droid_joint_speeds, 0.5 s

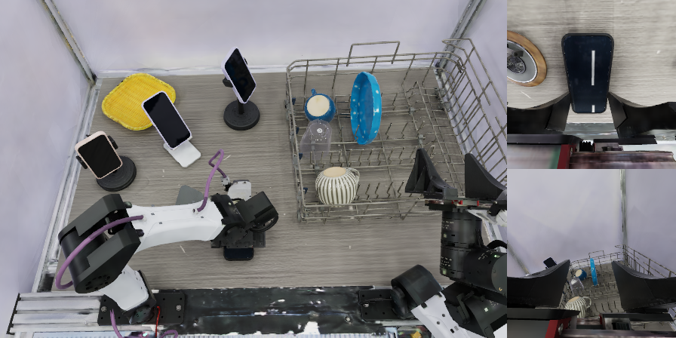R joints 27 1 28 4 29 -3, 177 -308 373, 89 -9 44, 1 -98 -21, 87. L joints -61 92 49 -37 -20 -58, 161 78 23, 38 1 -93, 0 -100 -1, 76. Camera -161 16 945, 50 2 -87, -1 -100 -3

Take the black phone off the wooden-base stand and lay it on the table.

[0.00, 0.00, 0.00, 0.00, 0.00, 0.00, 0.00, 0.00, 0.00, 0.00, 0.00, 0.01, -0.01, 0.53]
